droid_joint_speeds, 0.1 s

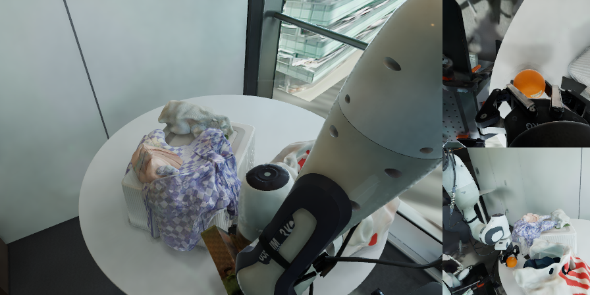R joints 28 13 -4 -156 1 170 109, 360 156 30, 0 0 -100, 100 6 0, 73. Camera 77 340 706, 72 -27 -64, -35 -94 0

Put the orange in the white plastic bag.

[0.01, -0.02, -0.01, 0.00, -0.01, -0.02, 0.01, 0.00]
